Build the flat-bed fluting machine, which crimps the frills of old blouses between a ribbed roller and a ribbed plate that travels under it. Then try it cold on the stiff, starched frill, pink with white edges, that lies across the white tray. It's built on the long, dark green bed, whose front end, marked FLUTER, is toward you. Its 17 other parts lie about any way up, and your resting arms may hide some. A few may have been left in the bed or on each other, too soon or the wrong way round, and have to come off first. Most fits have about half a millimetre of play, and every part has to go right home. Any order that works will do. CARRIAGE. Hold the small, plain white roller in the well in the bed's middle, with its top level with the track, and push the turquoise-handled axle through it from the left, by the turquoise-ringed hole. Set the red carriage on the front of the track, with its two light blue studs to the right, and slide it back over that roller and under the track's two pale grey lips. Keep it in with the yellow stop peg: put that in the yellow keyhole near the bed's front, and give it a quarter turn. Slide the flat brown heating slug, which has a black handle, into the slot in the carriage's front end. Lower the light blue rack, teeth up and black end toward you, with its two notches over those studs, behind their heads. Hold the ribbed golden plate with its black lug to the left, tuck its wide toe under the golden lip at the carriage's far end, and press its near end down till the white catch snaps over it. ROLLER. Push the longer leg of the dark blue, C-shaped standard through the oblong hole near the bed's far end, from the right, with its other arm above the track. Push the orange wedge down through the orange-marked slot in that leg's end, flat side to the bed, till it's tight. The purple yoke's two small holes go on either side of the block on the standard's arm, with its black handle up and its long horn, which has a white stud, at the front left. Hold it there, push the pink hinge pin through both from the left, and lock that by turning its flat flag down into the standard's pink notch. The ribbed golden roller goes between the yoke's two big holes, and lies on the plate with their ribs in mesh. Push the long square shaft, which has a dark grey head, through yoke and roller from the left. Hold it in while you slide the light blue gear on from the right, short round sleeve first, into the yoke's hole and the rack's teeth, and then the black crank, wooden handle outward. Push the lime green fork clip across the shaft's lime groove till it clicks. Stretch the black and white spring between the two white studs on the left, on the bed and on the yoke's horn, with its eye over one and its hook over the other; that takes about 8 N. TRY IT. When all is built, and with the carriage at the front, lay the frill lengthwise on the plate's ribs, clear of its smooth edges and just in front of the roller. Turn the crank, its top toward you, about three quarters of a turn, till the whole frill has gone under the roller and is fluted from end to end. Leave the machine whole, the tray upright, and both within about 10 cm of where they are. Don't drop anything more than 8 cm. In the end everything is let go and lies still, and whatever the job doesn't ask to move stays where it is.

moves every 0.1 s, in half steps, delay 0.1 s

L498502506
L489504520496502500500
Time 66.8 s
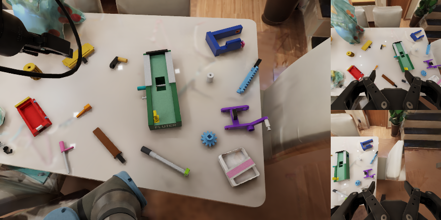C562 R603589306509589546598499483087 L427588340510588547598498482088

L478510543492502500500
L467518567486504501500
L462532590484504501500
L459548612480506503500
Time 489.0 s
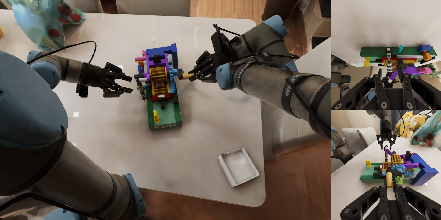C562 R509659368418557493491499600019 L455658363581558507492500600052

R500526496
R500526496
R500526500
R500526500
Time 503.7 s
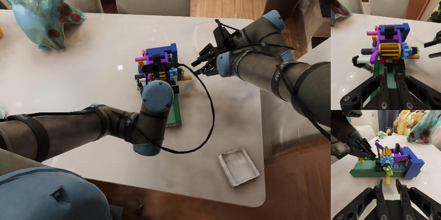C562 R513665382418557493491500600042 L481667362495580560600500509023

hold
hold
hold
hold
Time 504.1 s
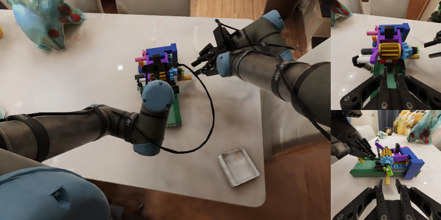C562 R513665382418557493491500600042 L481667362495580560600500509023

done
